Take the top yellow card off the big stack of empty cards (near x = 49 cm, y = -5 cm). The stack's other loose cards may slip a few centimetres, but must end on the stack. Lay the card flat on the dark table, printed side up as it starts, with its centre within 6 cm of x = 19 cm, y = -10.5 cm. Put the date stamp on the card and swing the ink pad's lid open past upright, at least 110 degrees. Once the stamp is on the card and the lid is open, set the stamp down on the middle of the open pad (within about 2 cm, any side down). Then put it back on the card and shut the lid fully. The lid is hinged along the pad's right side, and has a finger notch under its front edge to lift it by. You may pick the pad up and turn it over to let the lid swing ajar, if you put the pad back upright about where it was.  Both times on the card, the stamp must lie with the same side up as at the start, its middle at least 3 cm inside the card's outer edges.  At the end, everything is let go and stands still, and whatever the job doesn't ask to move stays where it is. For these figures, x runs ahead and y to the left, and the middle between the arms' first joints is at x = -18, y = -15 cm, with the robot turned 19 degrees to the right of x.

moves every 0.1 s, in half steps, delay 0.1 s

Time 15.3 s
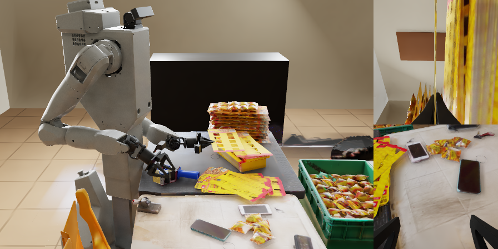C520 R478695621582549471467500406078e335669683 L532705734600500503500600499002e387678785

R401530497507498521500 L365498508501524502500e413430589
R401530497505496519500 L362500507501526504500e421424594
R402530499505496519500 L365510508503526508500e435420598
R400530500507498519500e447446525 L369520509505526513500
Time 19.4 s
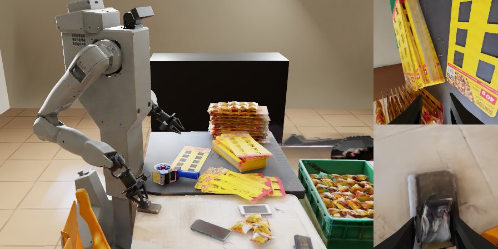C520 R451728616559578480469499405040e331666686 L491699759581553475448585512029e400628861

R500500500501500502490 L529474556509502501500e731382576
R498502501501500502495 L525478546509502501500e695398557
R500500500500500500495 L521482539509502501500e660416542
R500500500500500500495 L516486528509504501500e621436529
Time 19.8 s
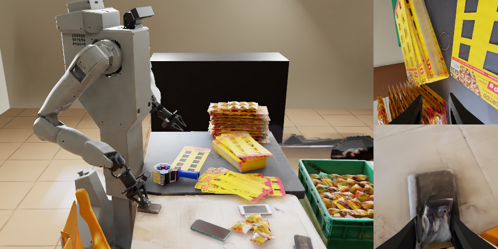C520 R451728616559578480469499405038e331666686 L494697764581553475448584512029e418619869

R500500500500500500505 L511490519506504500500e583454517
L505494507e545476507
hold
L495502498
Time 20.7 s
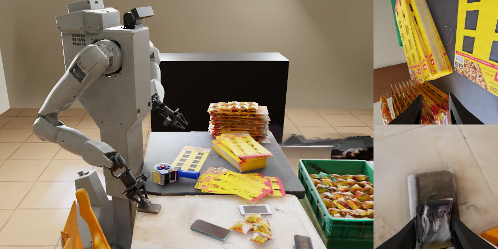C520 R451728616559579480469500405038e330666686 L496695767581554475448584516029e432612872

R510402509496496482500
R516378514490492467500
R541410560492474473500
R561450597497458486500
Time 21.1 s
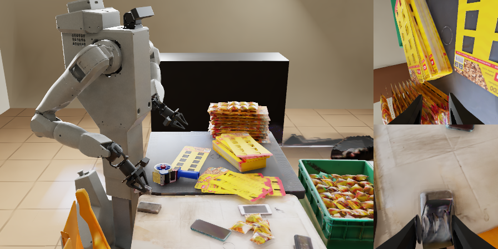C520 R454711619569570480473499404038e327663687 L496695767580554475448584516029e432612872

R585478618500448494500
R588484602497448497500
R592486603497448497500
R591488605499448496500e555544399
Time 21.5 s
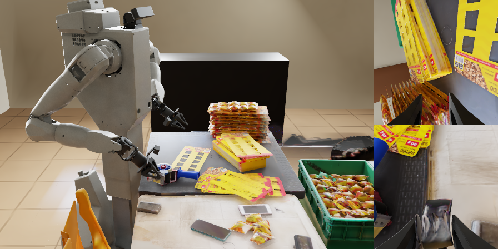C520 R468707643574568506507501400038e326664674 L496695767580554475448584516029e432612872

R582492604497450497500e566544406
R579492608497450497500
R572490617499448496500
R567490616497446497500
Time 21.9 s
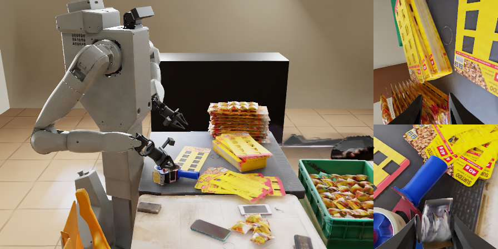C520 R482707667567567531541502409038e338671657 L496695767580554475448584516029e432612872

R561490627497444497500e607538425
R554492638497442497500e619538436
R548492651499440496500e628538448
R544492663499436496500e640536458
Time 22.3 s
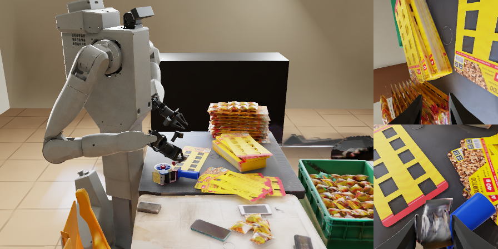C520 R490707689554567550567501426038e353677646 L496695767580554475448584516029e432612872

R541508666494436500500e656536472
R542524670490434502500e671534485
R537560638481444507500e656528495
R531590610472456510500e641522507
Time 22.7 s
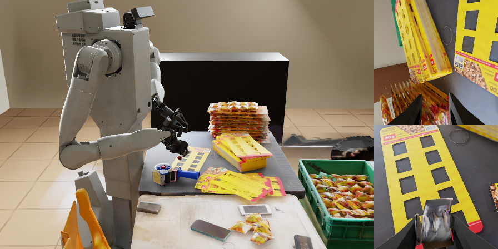C520 R493710710537569562585501448038e371682642 L496695767580554475448584516029e432612872

R526592572474470509500e602516512
R521578535481484507500e565510515
R517544507492498503500
R509522495
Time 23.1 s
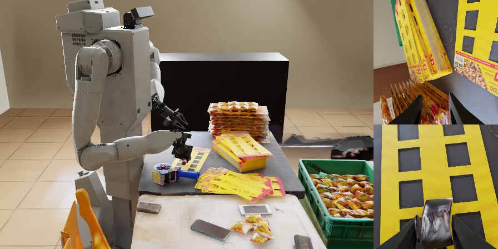C520 R496726722522579557593500463038e386685644 L496695767580554475448584516029e432612872

R500520500
R498518501
R501508502
hold
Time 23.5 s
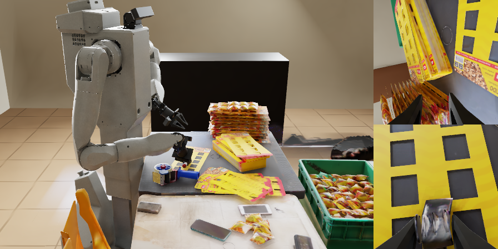C520 R497729722523579556593500462038e386685645 L496695767580554475448584516029e432612872

hold
hold
hold
R500502500502500499532
R499502498500500500532
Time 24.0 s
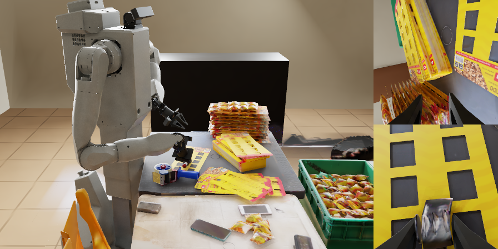C520 R497729722523579557593500462043e386685645 L496695767580554475448584516029e432612872

R498500501500500500522
R498498501500498500505
hold
hold
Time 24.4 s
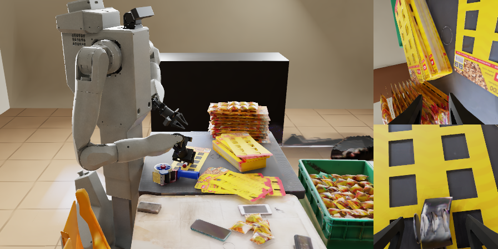C520 R497730722523579557593500462069e386685645 L496695767580554475448584516029e432612872

hold
R501470502
R501444502502500499500
R504400494516502490500
R503378484526506484500
R489408429517522481510
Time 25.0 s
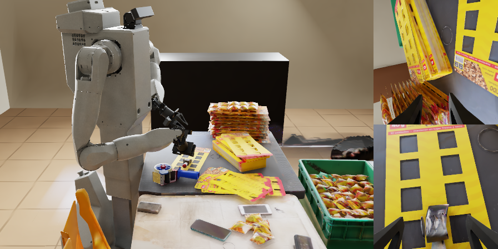C520 R498716721526574562592499461069e384684644 L496695767580554475448584516029e432612872

R470450394504534482510
R457486369495542485507e356470503
R455498352491548486500e352464513
R454500342486552484500e351458522
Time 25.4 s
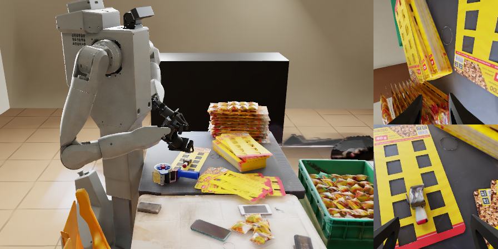C520 R496705703547568557582491444079e368681642 L496695767580554475448584516029e432612872

R447498330482558481500e348450531
R436502317474562482500e343440537
R423506304468564482500e342432546
R411506300462566482500e344426556
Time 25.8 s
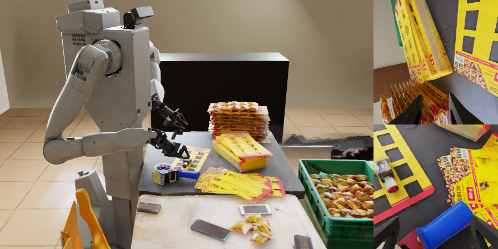C520 R492705682565566537564479426079e350676646 L496695767580554475448584516029e432612872

R400506298456568484500e350420567
R388508300450570484500e357418575
R378508304448570485500e367418586
R373508308444568486500e382420591
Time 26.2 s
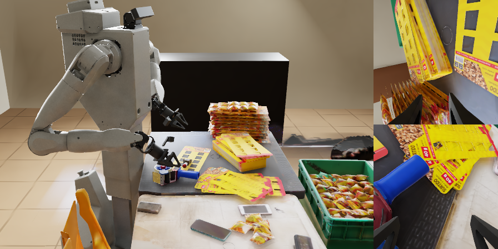C520 R483706657577564504538460417079e333668653 L496695767580554475448584516029e432612872

R368510311443568489500e403428597
R380526337443566491500e435450608
R397546373450560490500e470476613
R435580438466544495500e512506604
